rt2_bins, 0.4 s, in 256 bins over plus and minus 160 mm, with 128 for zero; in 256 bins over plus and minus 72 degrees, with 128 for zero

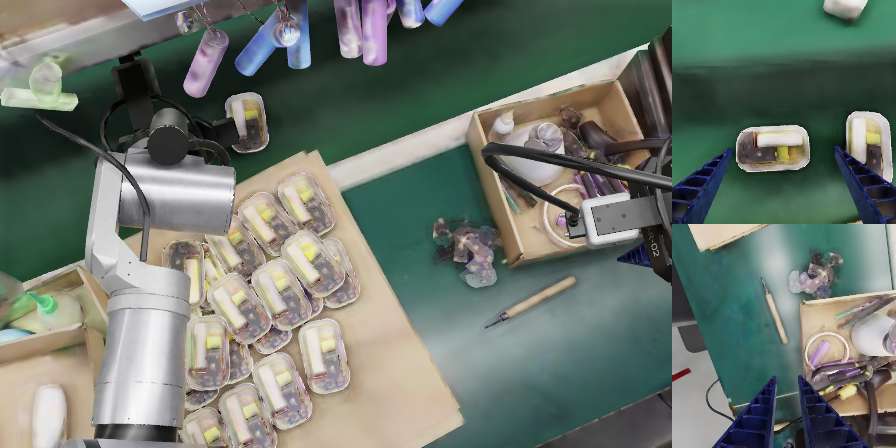R 227 -211 156, 5 20 -98, 97 -23 0, 23. L 584 196 49, 64 -4 -76, -7 -100 0, 102. Camera 146 146 879, 29 -12 -95, -38 -93 0

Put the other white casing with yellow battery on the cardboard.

0 128 128 128 128 128 128 197 128 131 128 128 128 128 0
